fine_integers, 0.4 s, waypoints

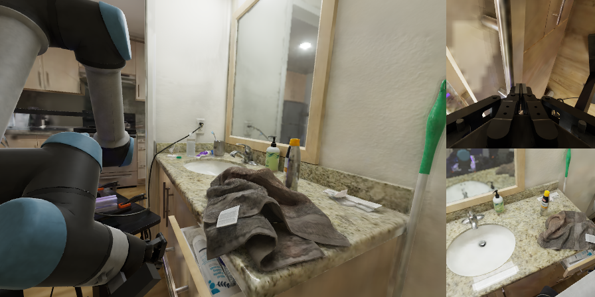R 505 15 -79, -25 69 -67, -35 -71 -60, 1. Camera 831 -197 234, -59 80 -13, 80 60 5
50482,1476,-7888,-23399,3116,4836,116

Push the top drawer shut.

52253,4640,-8214,-22190,2408,4139,0
